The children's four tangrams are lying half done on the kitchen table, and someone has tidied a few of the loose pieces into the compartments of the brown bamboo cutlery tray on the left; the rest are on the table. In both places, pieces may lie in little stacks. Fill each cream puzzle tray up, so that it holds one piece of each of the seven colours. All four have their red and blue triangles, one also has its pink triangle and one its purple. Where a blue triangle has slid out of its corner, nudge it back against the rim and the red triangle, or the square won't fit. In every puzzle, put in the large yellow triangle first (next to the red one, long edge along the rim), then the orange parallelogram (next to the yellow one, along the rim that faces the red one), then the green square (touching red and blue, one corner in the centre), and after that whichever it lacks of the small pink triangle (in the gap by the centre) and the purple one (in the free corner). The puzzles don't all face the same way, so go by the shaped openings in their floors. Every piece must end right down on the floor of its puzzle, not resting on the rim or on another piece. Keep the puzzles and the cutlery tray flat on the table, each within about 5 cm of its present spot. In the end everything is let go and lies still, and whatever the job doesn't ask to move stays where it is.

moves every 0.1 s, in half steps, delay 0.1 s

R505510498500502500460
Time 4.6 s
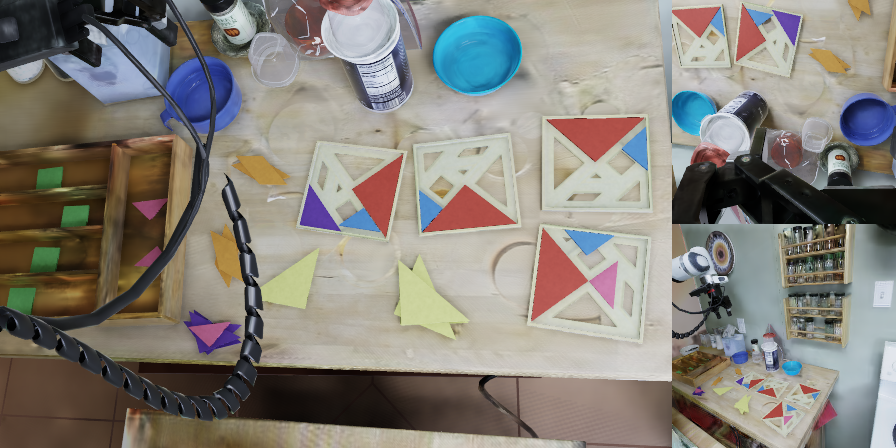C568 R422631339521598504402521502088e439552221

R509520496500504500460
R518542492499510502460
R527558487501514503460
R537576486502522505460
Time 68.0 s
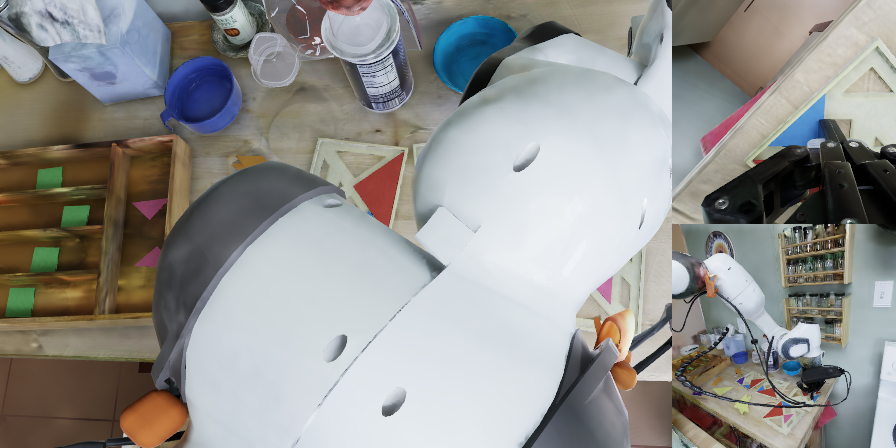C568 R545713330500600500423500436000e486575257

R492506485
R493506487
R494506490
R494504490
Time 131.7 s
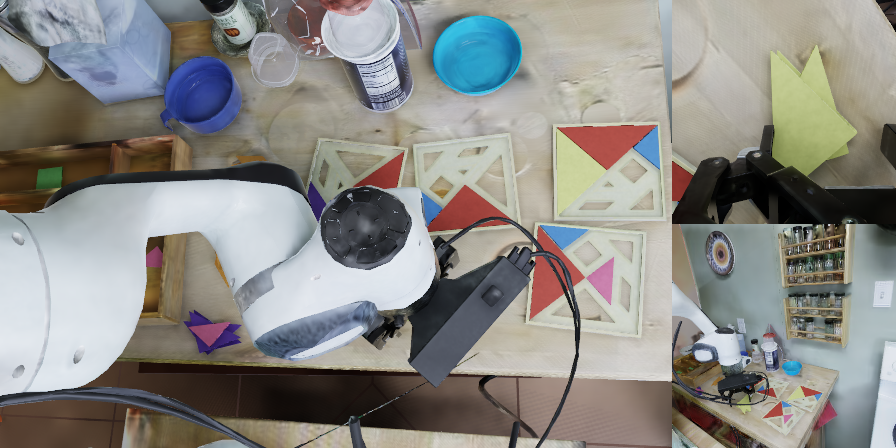C568 R476714290500600501430500428078e416562243

hold
hold
R502502496
R500502496
R500502496
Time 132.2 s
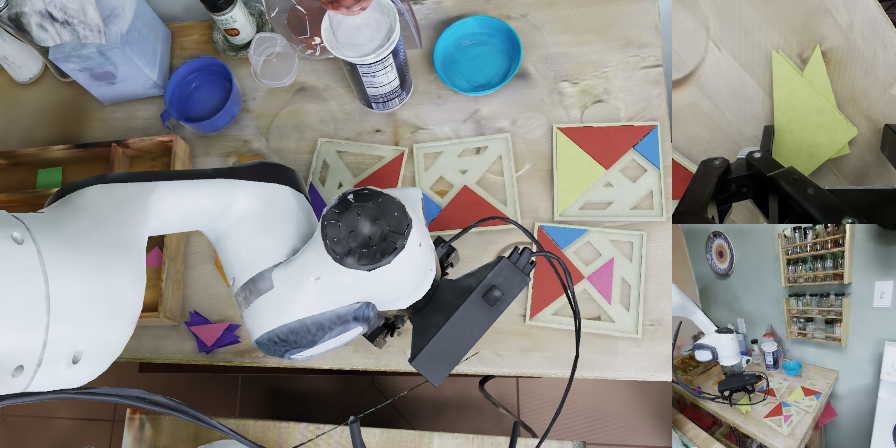C568 R476714290500600501430501428078e416562243

R500504496
R499504497
Re489506503
Re490504501
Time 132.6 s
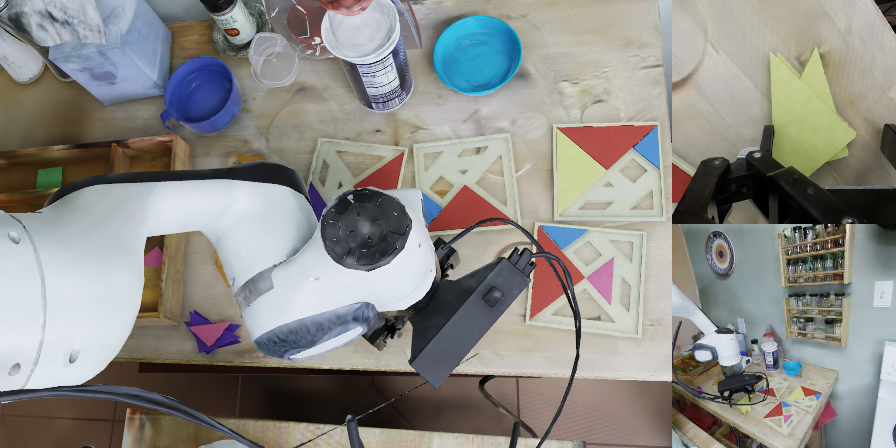C568 R476714290500600500431500428078e415562243

hold
hold
hold
hold
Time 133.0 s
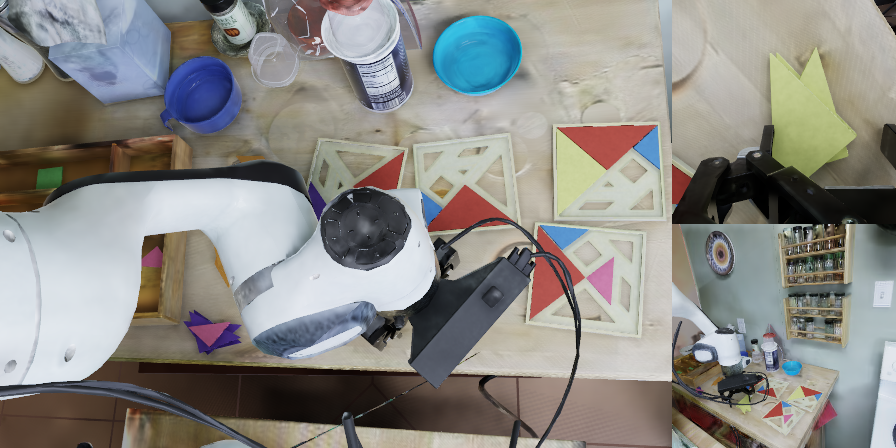C568 R476714290500600500431500428078e414563244

hold
R500500500500500500487
R498500499500500500487
R498500499500500500489
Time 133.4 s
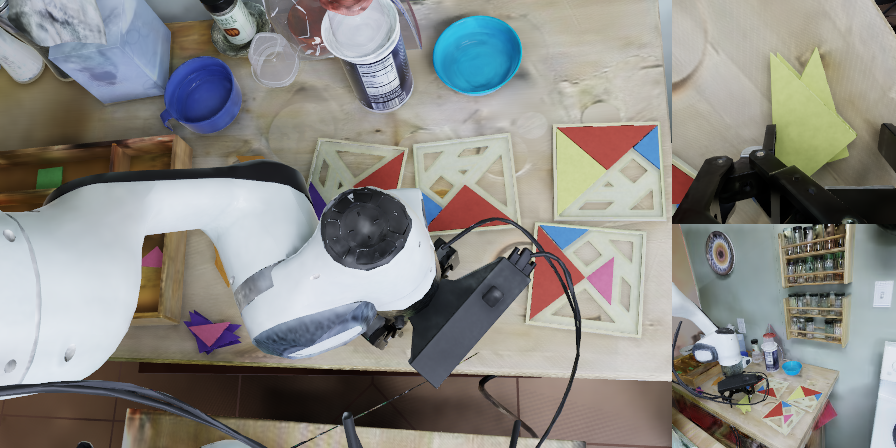C568 R476714290500600500430500428070e414563244

R496502495
R494502494e489506499
R494502494e487506500
R494502494
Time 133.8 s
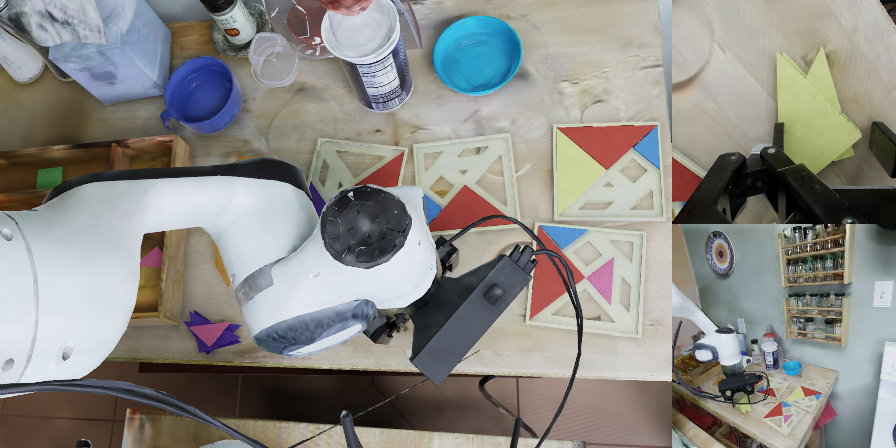C568 R477714290501600501430501428064e413563244

R494502494
R494502494498500499495
R494502494498500499495
R494504494498500499489
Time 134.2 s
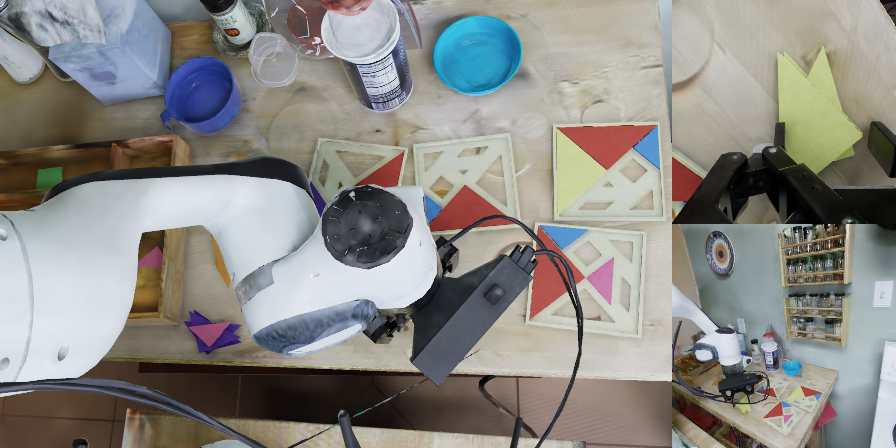C568 R477714291501600501430501428060e412564244

R491504491497500501492
R491506491497500501494
R488502484e481508492
R492502485e485506494
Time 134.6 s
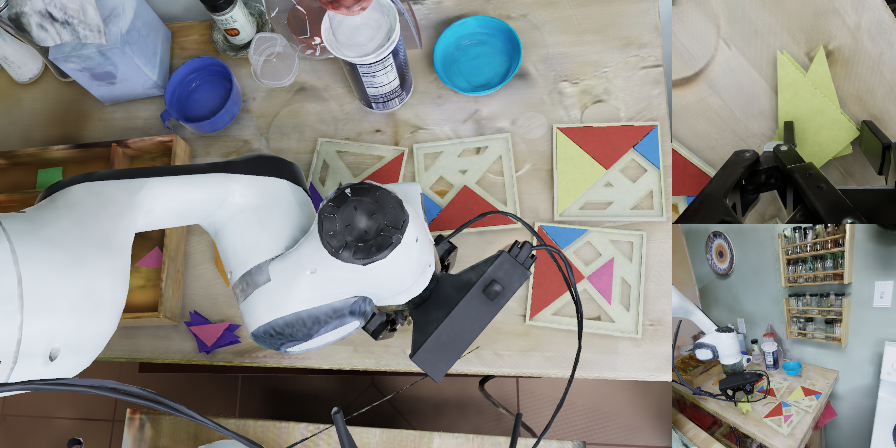C568 R477713291501600501431502428051e410565244

R492502485
R493502487
R495502488
R495502488
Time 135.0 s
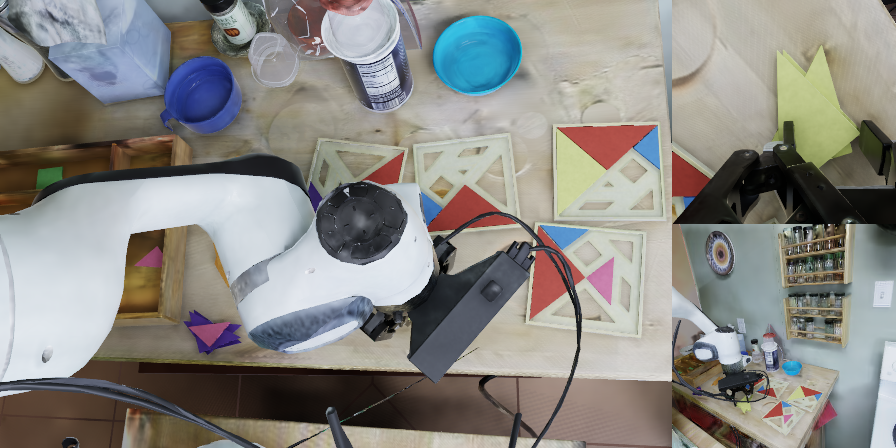C568 R476713291501600501431501428051e409565244

R495502488
R495502488
R495502488
R497502489
R497502489
R497502489
R497502489
R497502489
R497502489
R497502489499502502527
R497502489499502502527
R499502490499502502524
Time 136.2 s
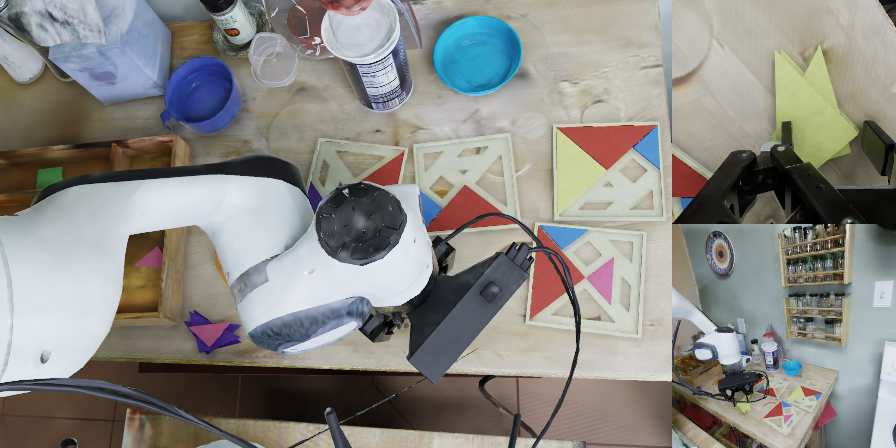C568 R476713290500600500431500428058e409565243

R504498497501502498515
R506496506503502499506
R506494510
R507494513
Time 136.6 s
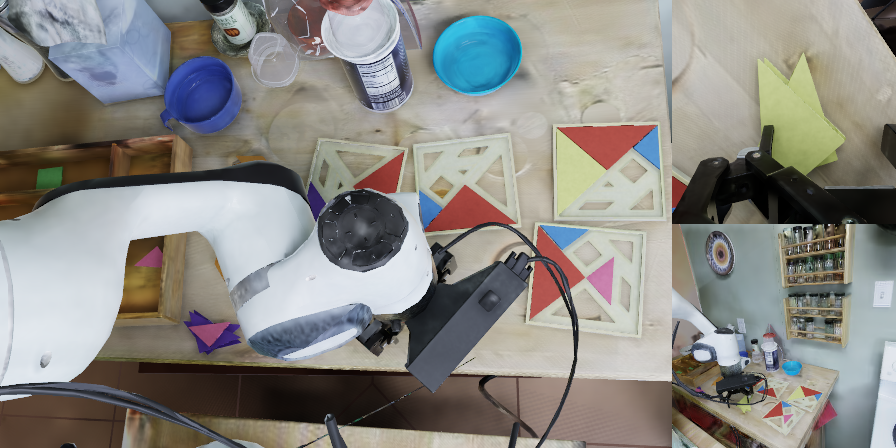C568 R475714288500600499431499428078e408565243

R505494512
R503496511
R501496510
R501498507
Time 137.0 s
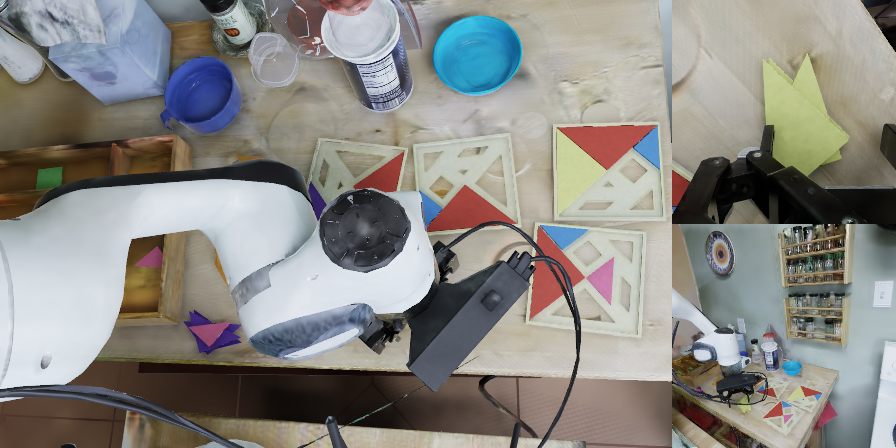C568 R476713289500600500430500429077e409565243

R500500504
hold
R499500502
hold
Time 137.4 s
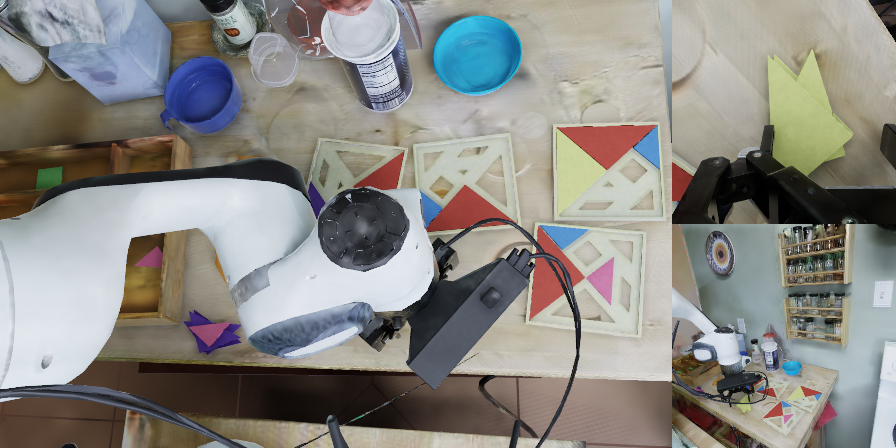C568 R476713289500600500430500428077e409565243

R499500502
hold
Re489506503
Re489506503
hold
R503504499
R503506499498498499500
R504506497
R504506497
R505504498
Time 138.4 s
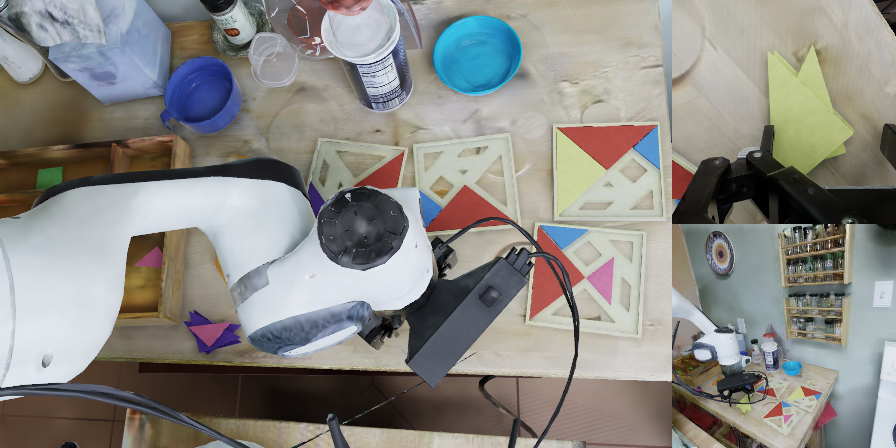C568 R475713290500600500430500428077e409565243

R505504498
R505504498
R505502498
R505502498
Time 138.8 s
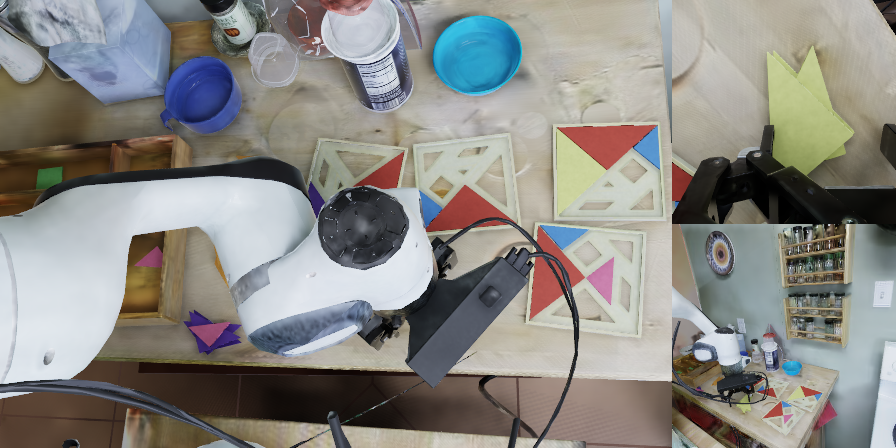C568 R475714290500600500430500428077e409565244

hold
hold
hold
hold
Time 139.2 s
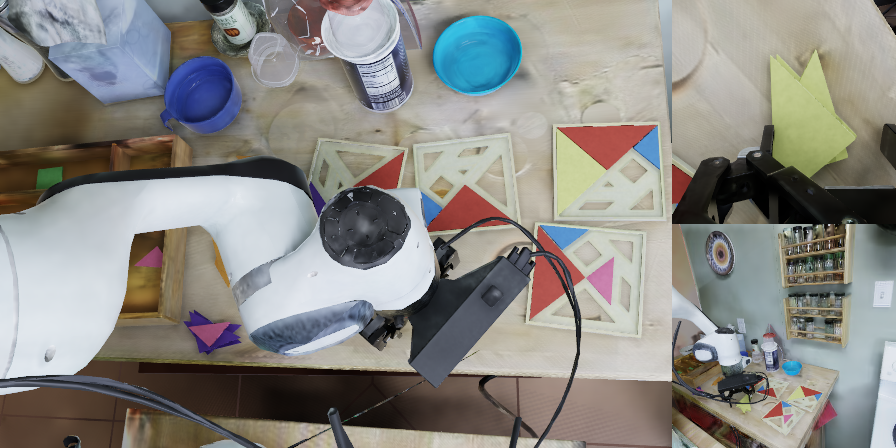C568 R476714290500600500431500428077e409566244

hold
hold
hold
hold
R496500500
R496500500
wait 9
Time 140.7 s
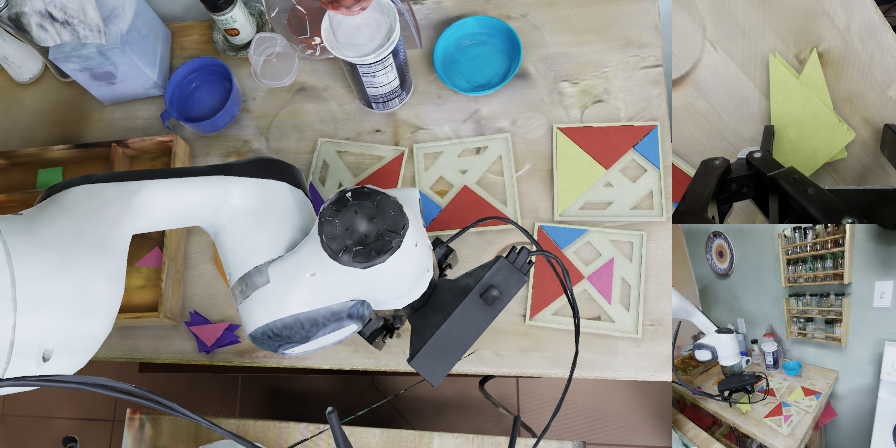C568 R476714290500600500431500428077e408566244

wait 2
R500496500
R498492499
R498492499500502500487
R499494497500502500487
R501498494498502499489
R502498492e484508496
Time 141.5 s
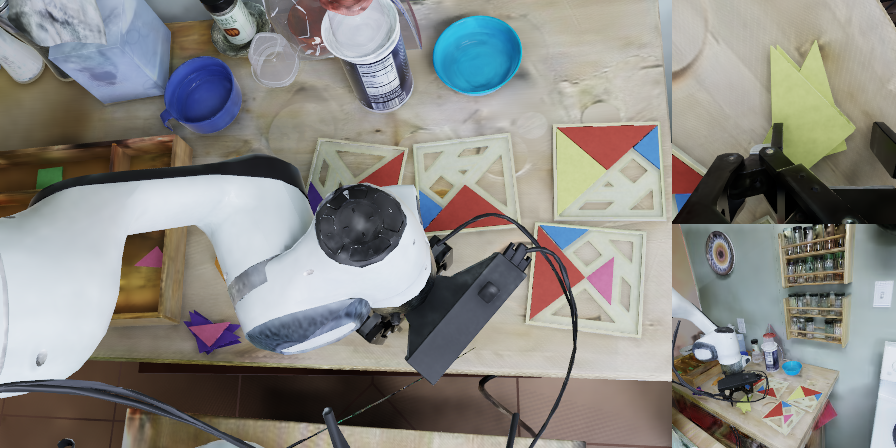C568 R475713291500600501431500427065e408566243

R502498492e483508498
R504498493
R503498495
R502500496
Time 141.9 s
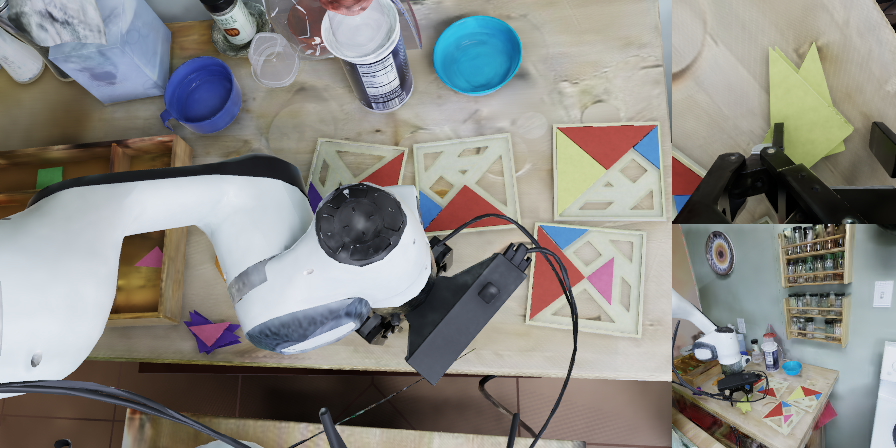C568 R475713290500600500431500427064e406567243

R500500496500502500494
R499502497500502500494
R498502499500500500489e488508501
R500500500500500500493e486508501
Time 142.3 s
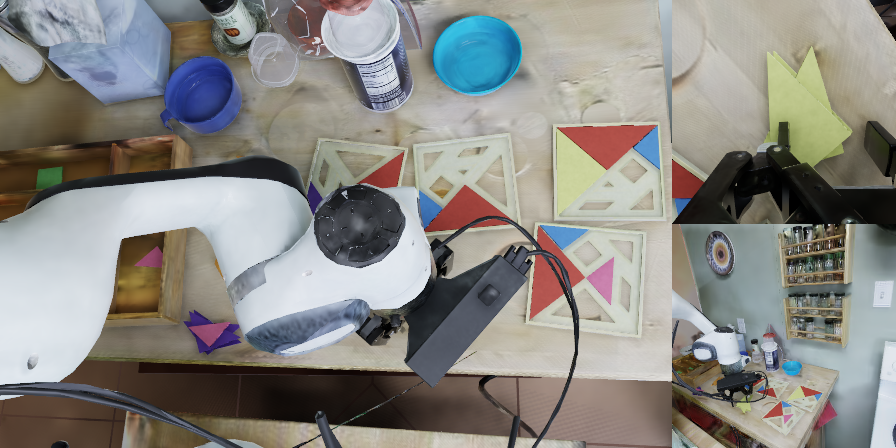C568 R475713290500600500431500428057e405567243

R500500500500500500495
hold
hold
hold
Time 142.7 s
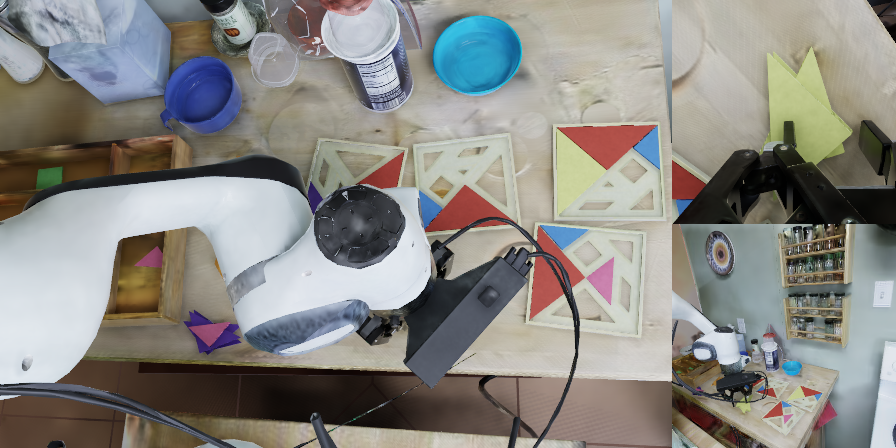C568 R475713289500600500430500429051e404568243

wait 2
R499496502
R499492502
R499488502
R502484501
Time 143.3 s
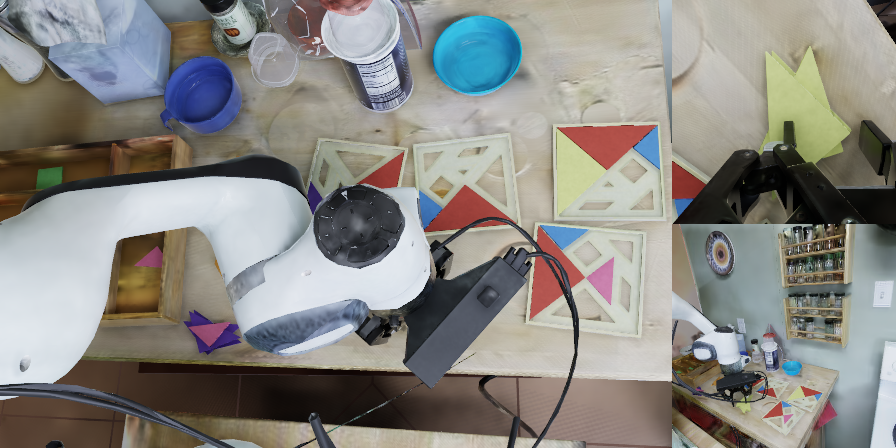C568 R475713289500600500430500428051e403568242

R507484504501498498519
R512486507501498498519
R513490505499498497516
R514490508498498499507e492508507
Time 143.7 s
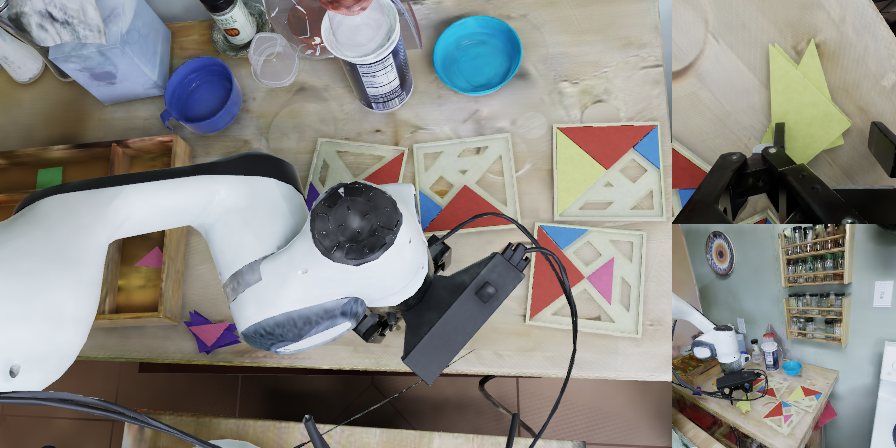C568 R475711290500600501431501428066e402569241

R514490508e492508507
R513490509
R516492509
R514492508
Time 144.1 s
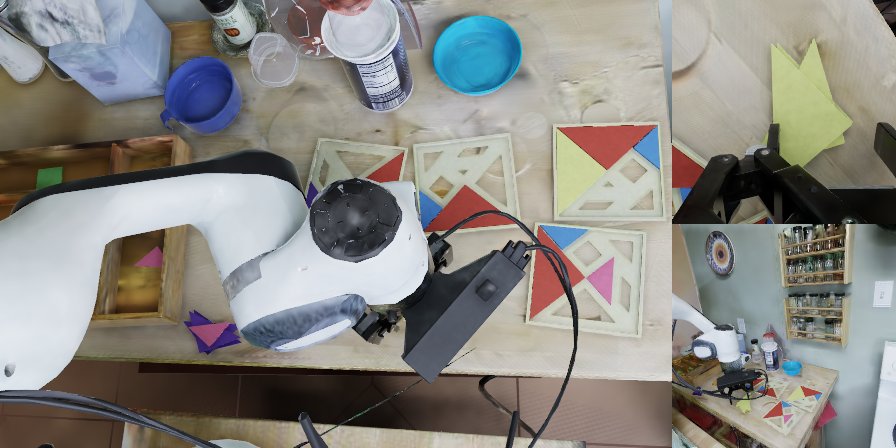C568 R475711291500600500431500428070e400570241

R512494507
R511494506
R511496506
R507496504
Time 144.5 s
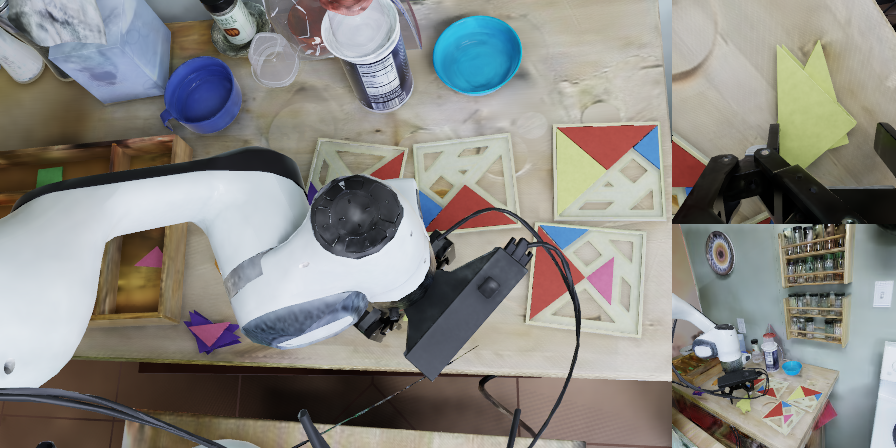C568 R476711291501600500431501428070e400570242

R504498502
hold
hold
R496502500
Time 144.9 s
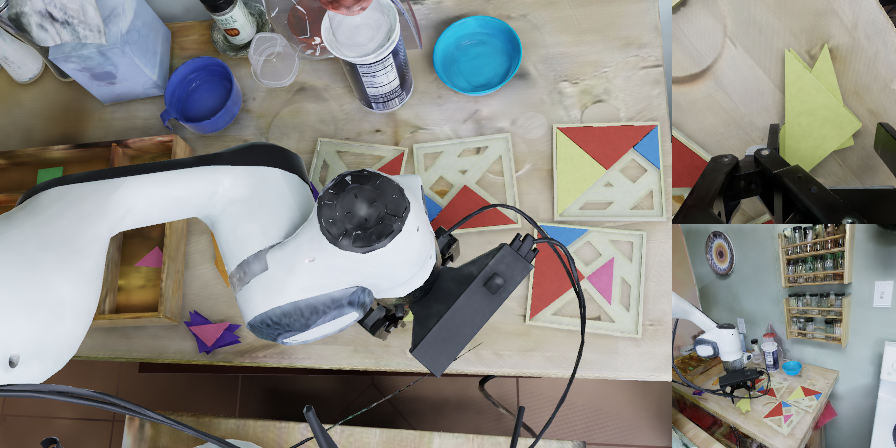C568 R477710292501600500431500428070e401570242

hold
hold
hold
hold
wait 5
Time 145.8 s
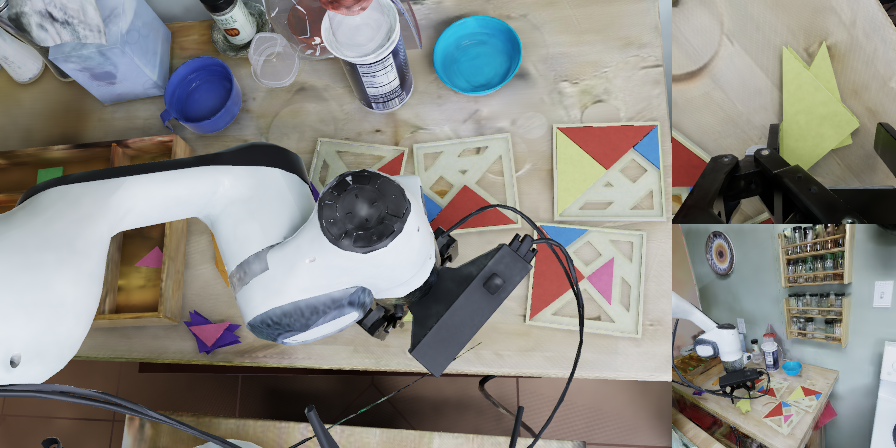C568 R476710292500600500431500427070e401570242

hold
R503506499
R503512499
R503512499
R504516500
R507518504
R507516504
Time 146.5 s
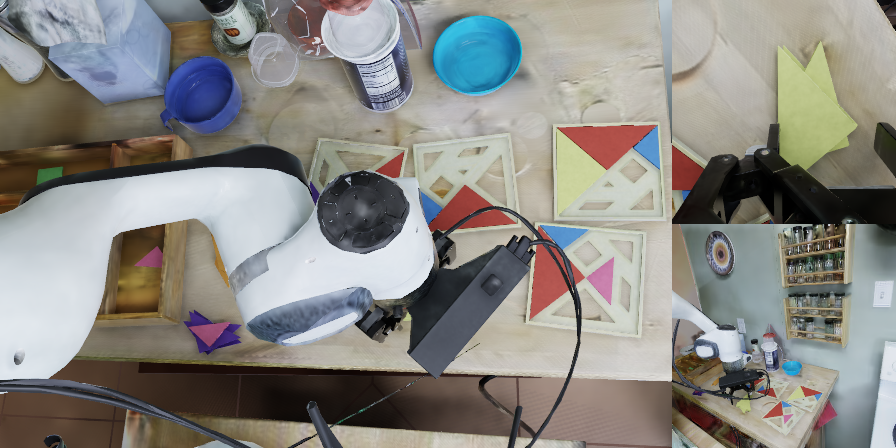C568 R476712291500600499432499427070e402570243

R506514506
R505512507e500508516
R505510507e497508514
R506506506
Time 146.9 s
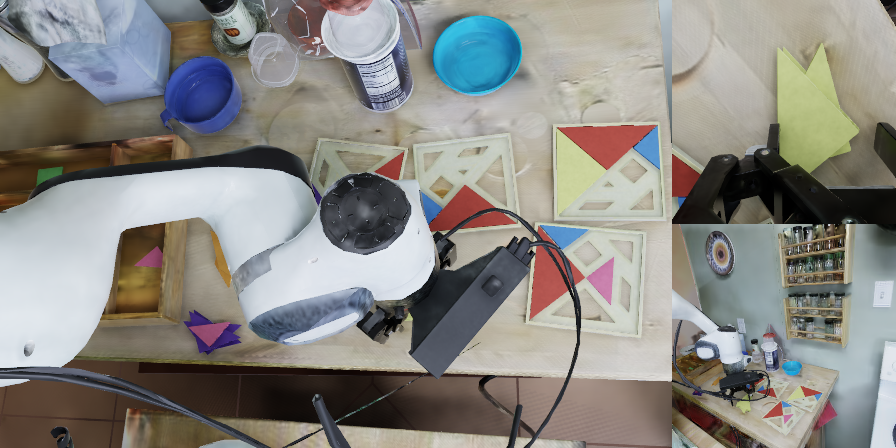C568 R476713291500600498432498427070e403569245

R509504505
R509504505
R509504505
R510502503
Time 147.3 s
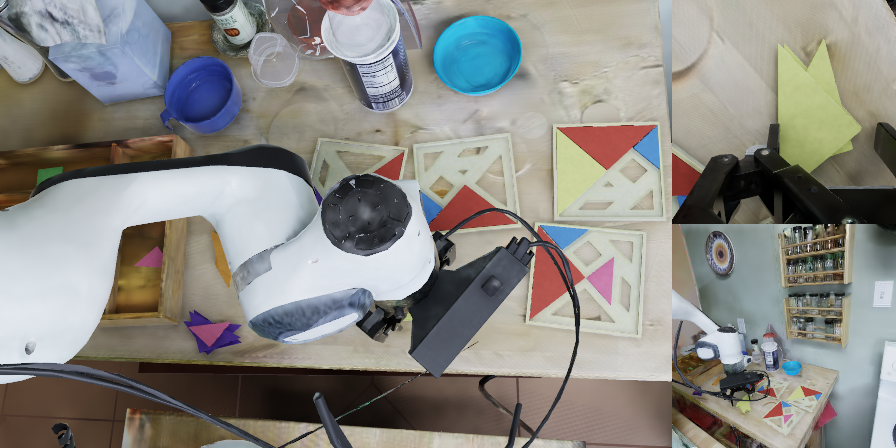C568 R476714291499600499432499427070e403570245

R509502500
R507500499
hold
hold
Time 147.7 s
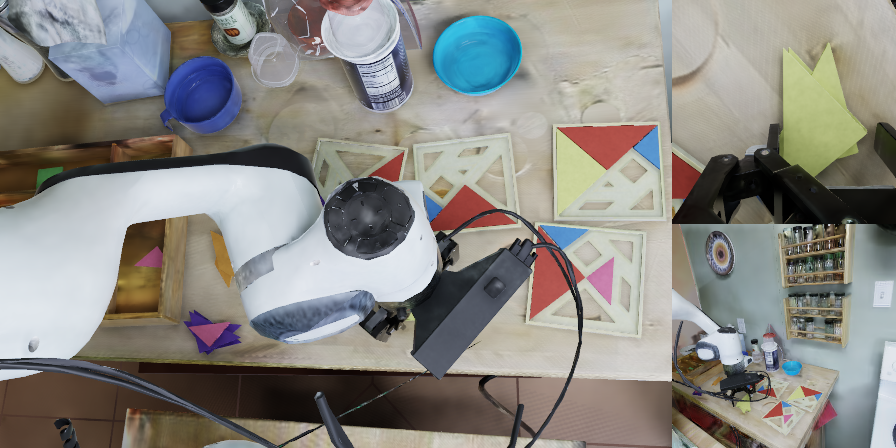C568 R477714292500600500431500428070e403570246

hold
hold
hold
hold
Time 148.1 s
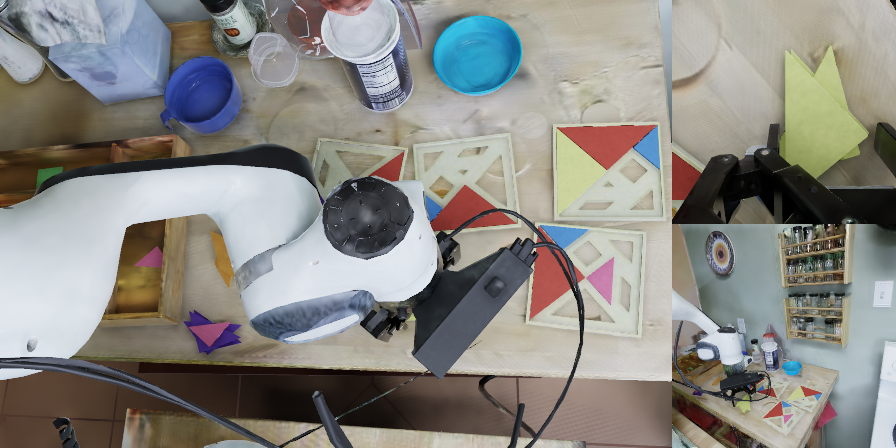C568 R477714292501600500431500427070e402571246

hold
R496500500500500500495
R496500500500500500495
hold
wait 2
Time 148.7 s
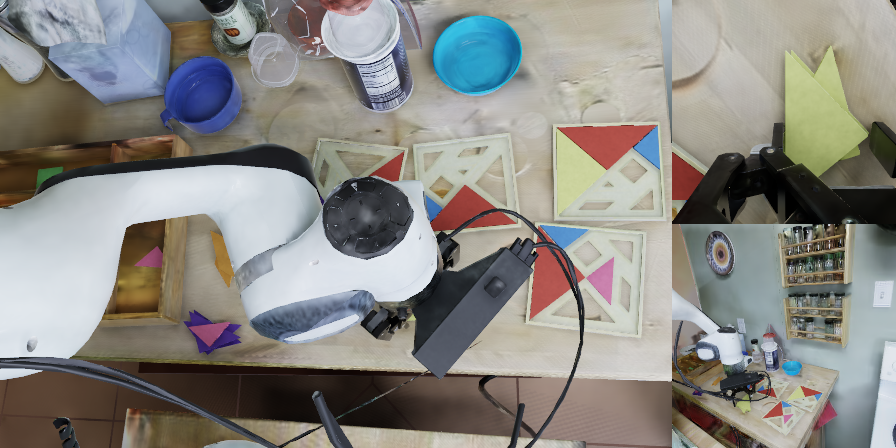C568 R477714292501600500431500427065e402571246

hold
hold
hold
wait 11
R502500501500500500486
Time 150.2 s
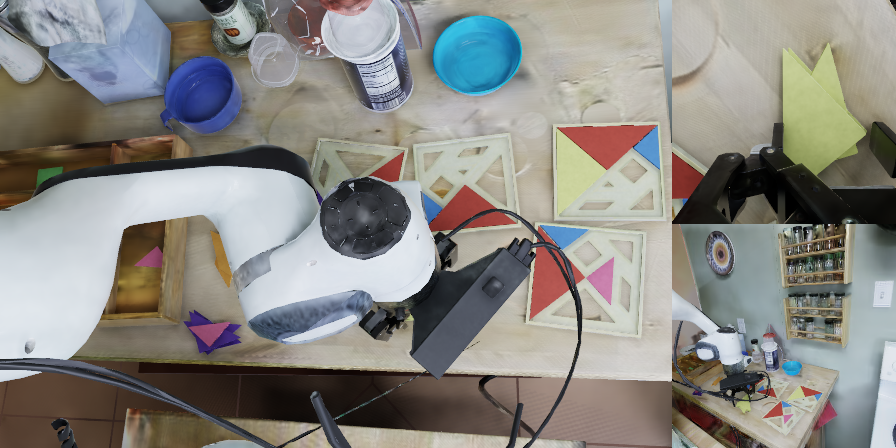C568 R476714291501600500431500427065e402571246

R502500501500500500486
R502500501500500500489
R502500501500500500492
R502500501500500500492
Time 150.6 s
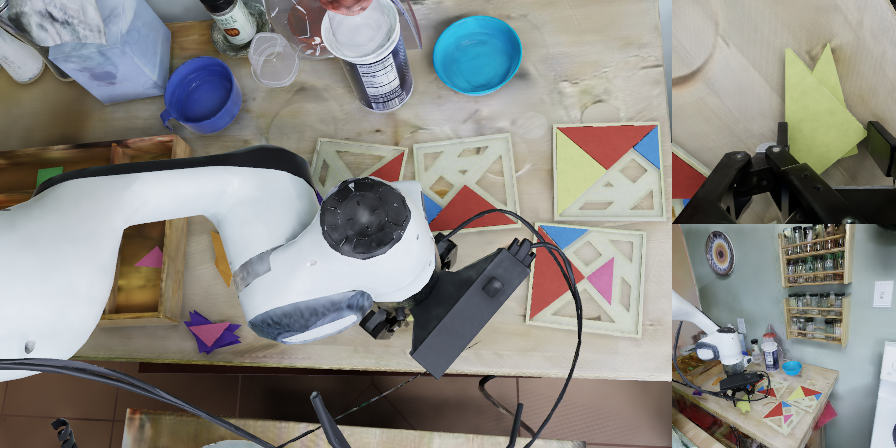C568 R477714291501600500431500427059e402571246

R502500501500500500492
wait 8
R502492501
R500484500
R505474507500502500490
R505470512499504502490
R513472530498512504490
R521474550498522504490
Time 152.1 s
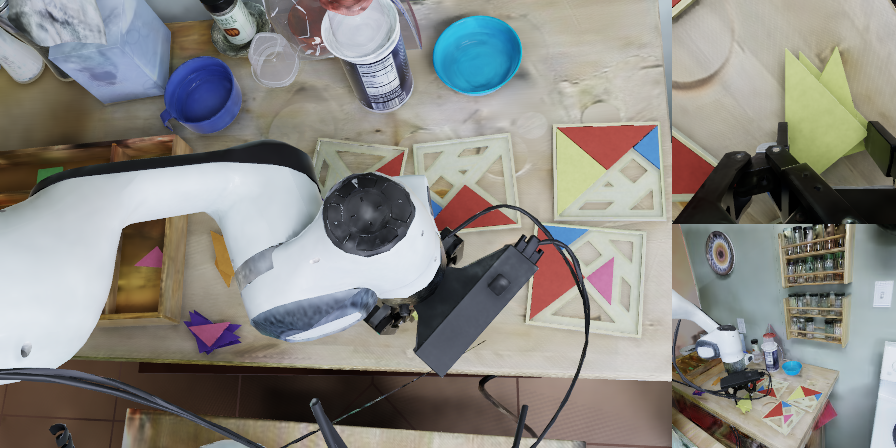C568 R479711293502600501429502429059e402570246

R532478567498534504490e498526551
R542482577496542503490
R544490578495548504490
R543496576494550503490
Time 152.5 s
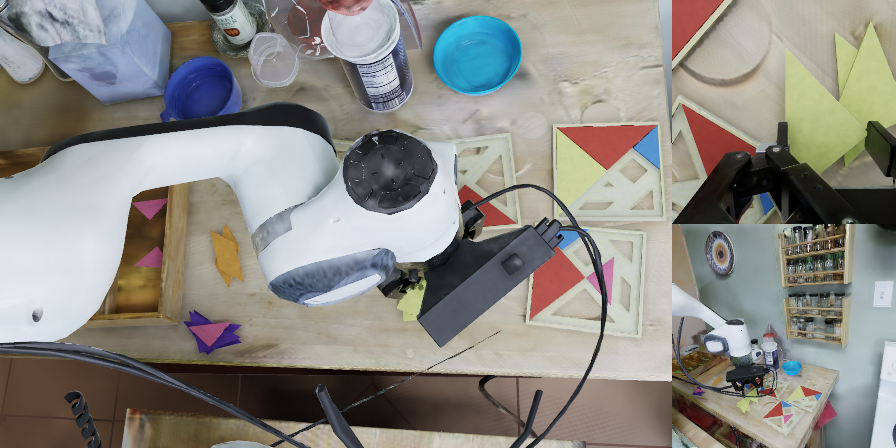C568 R484708302501600503418503443059e402573251

R540500574494550503490
R538504573494550503490
R538508573492550502490
R535512569492546502490
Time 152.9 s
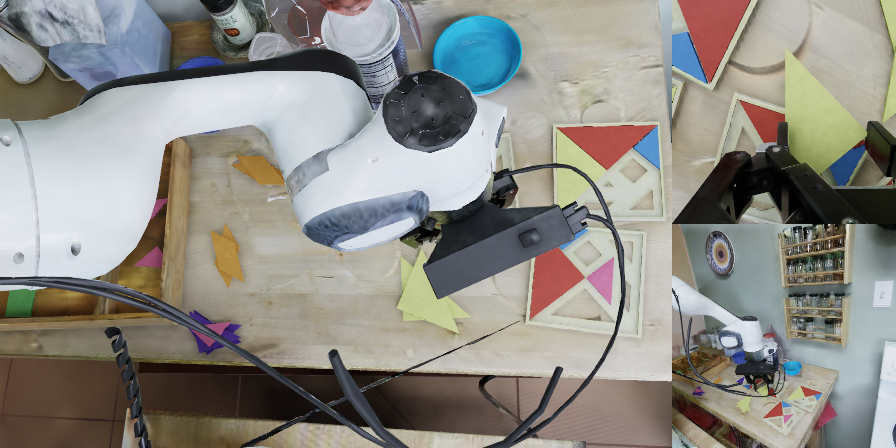C568 R492706314501600504405502468059e405577261

R524512552492534502490
R520514543492526502490
R514514537492522502490
R511514535494518503490
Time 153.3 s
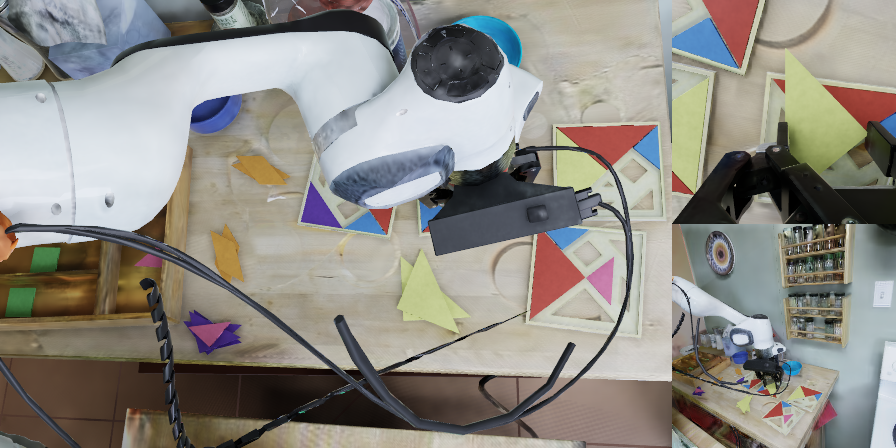C568 R498707322502600503401502486059e407583269

R506514526494514503490
R502514522494510503490
R499516518493508505490
R498516517494506506490
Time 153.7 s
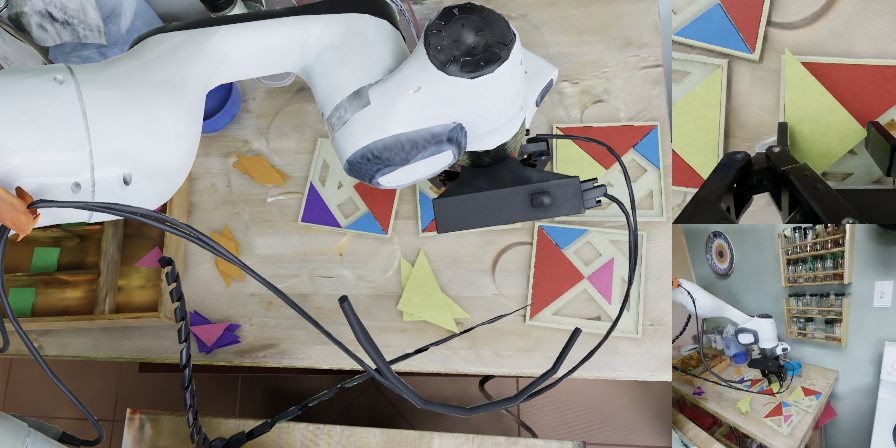C568 R501708326503600502400503494059e408586273

R496518516494506506490
R493516512495504504490
R490520510495502504490
R489522508495500504490
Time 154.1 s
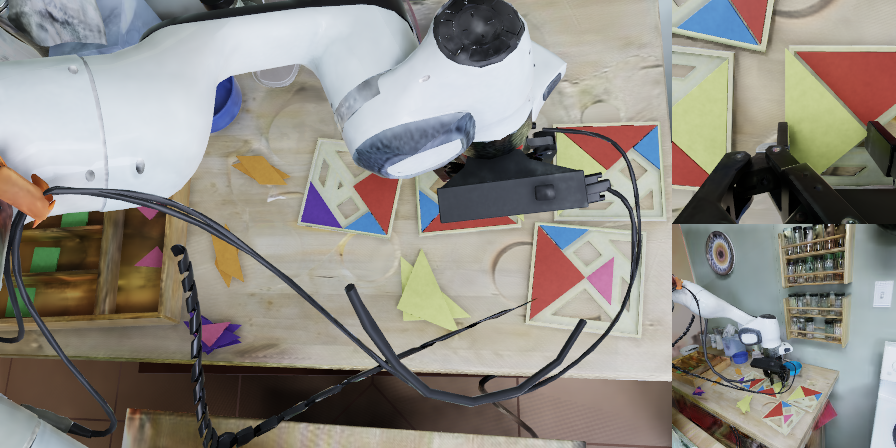C568 R502709329502600502400503497059e409587275

R487522507495500504490
R488518505495500504490
R486514504497500505490
R486512504497500505490
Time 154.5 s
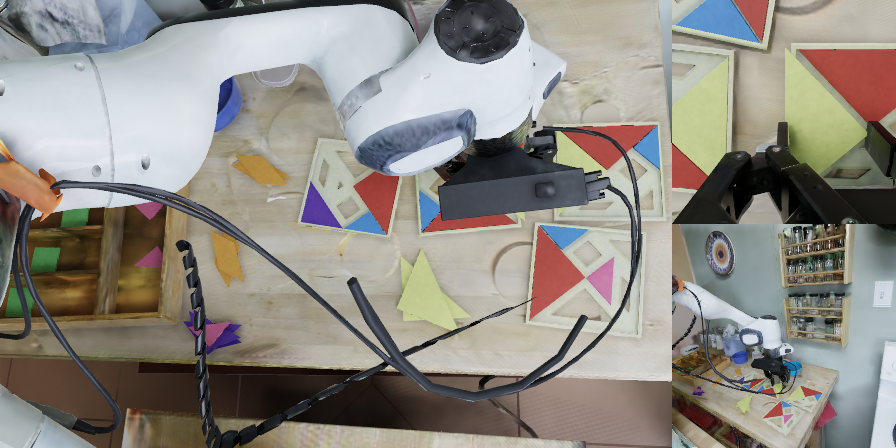C568 R503710329503600501400503497059e410588276

R485512503497500505490
R485512503497500505490
R487510502
R492506502
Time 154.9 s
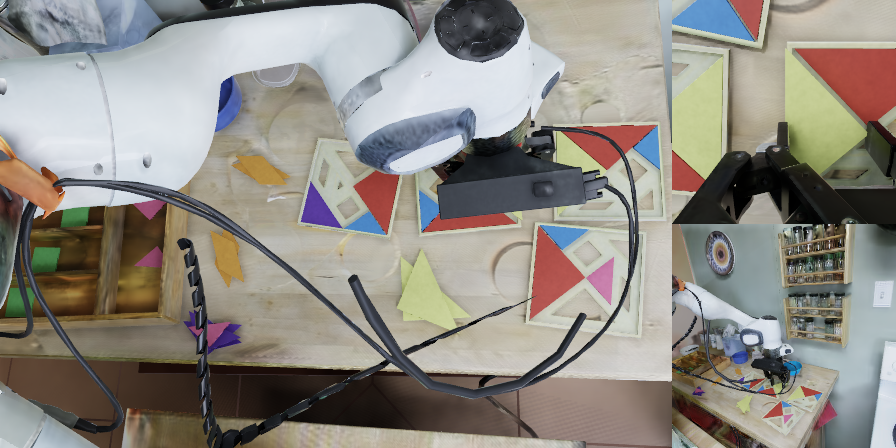C568 R502711329502600500400502497059e410589276

R496504500
hold
hold
hold
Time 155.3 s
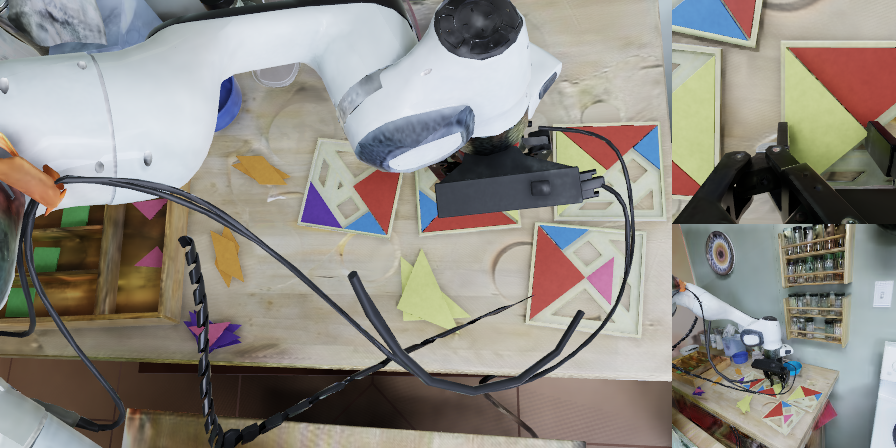C568 R501712329501600500400501497059e410590277

hold
R499504502
R499508502
R501512503
R501512503
R504508502
R504504502
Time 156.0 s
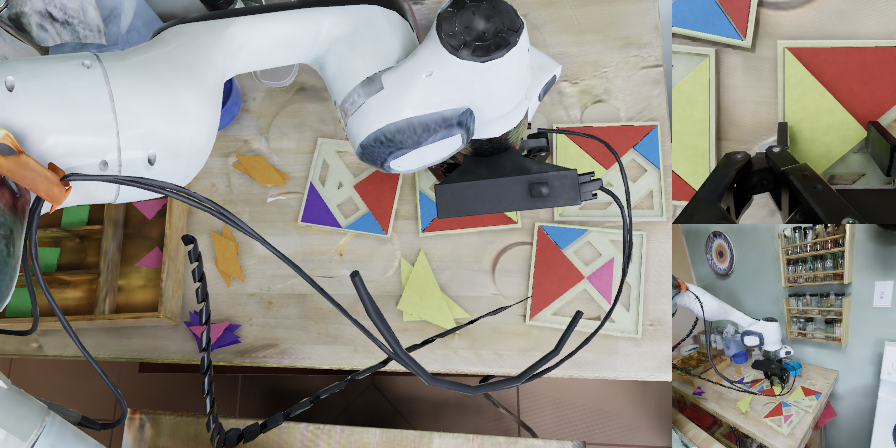C568 R500713330500600499400500498059e410590277

R504502502
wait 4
R504500500
R506500501
R504500500
hold
hold
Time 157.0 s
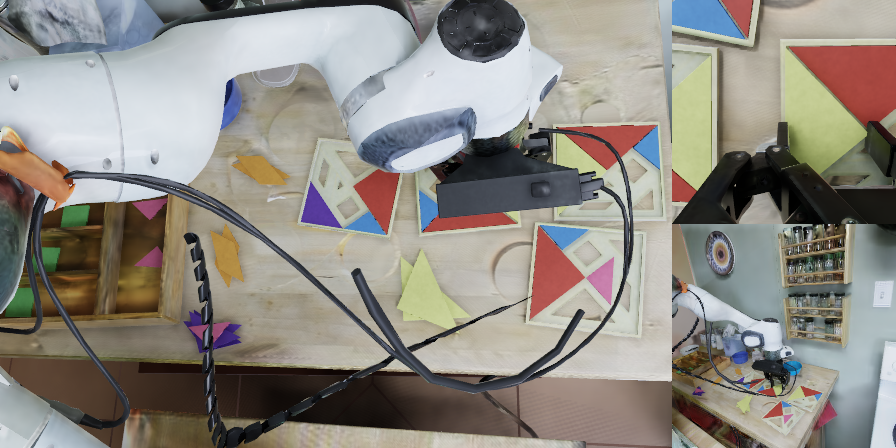C568 R501713330500600499400500498059e410591278

hold
hold
R502500501
hold
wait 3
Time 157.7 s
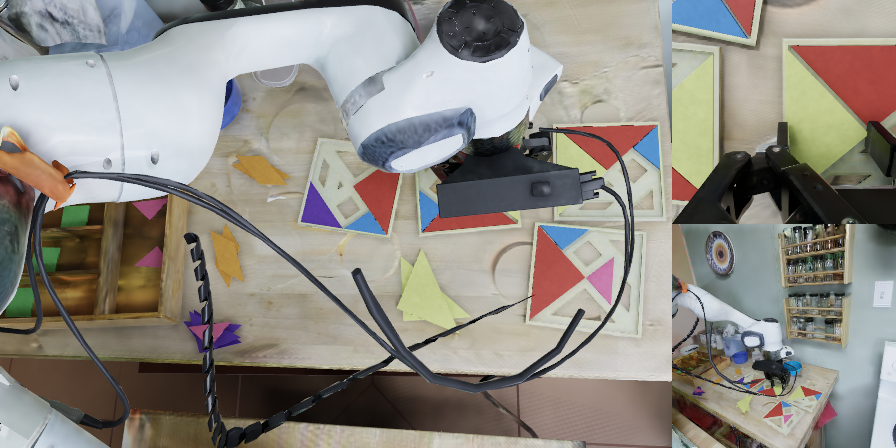C568 R501714330501600500400501497059e410591278

R498502499500500500514
R498504499
R498504499
R499504497500500500496
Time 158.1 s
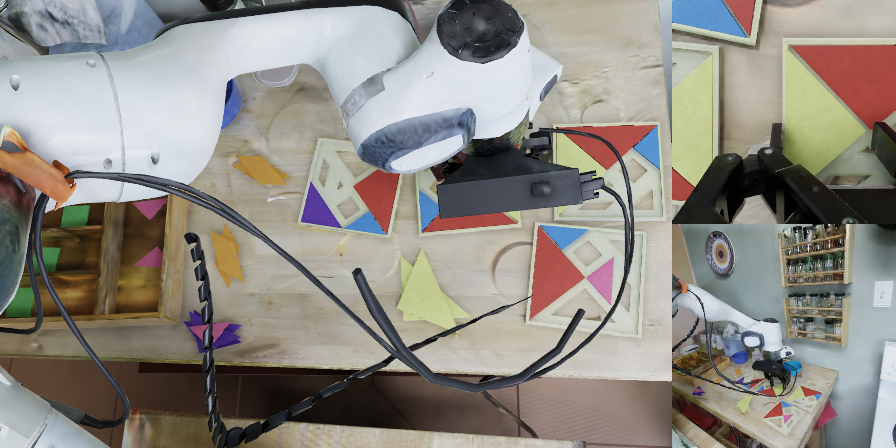C568 R501714330501600500400501497070e410591278

R499502497500500500490
R501502498500502500493
hold
hold
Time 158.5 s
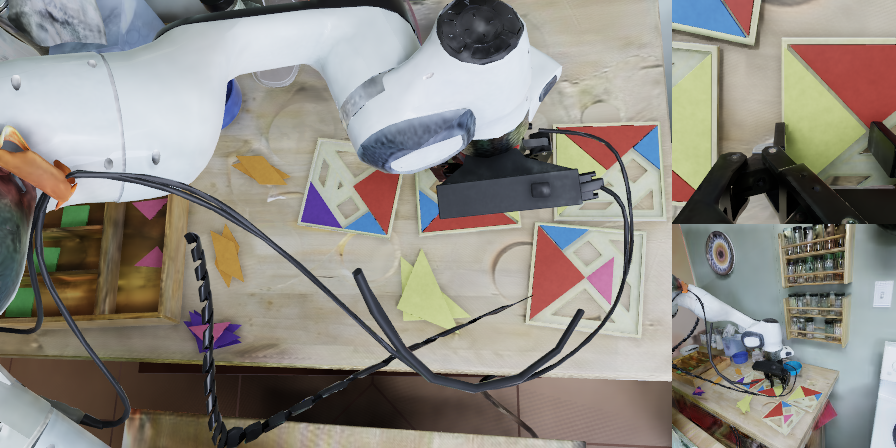C568 R501714330501600500400501497062e410591278

R496500498
R494500499
R492500498
R489500499
R488500498
R485500499
R485500499
R486500497
R486502497
R488504496
R489504494
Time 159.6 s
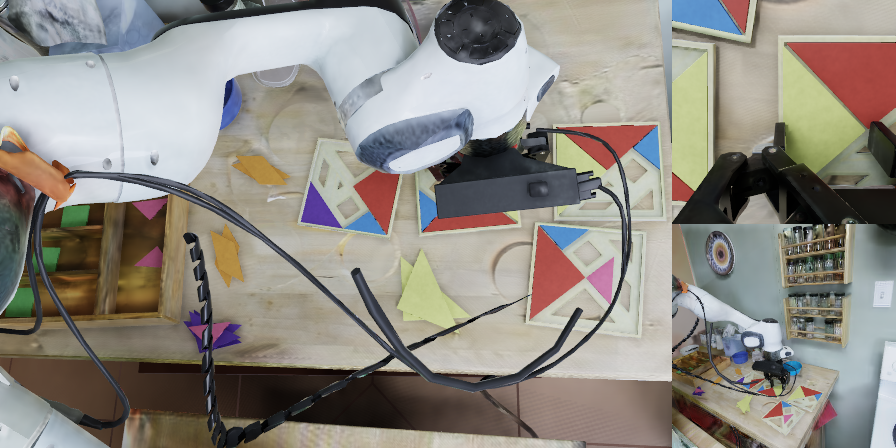C568 R500714330501600500400501497062e410591278

R492504493
R495502493
R495502493
R495502493
R495502493
R495502493
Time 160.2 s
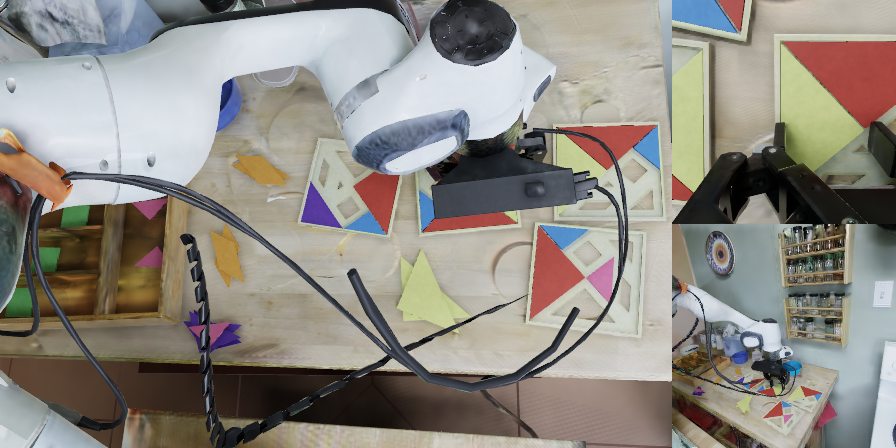C568 R500714331501600500400501497062e409591278

R495502493
R497502494
R497502494
R497502494
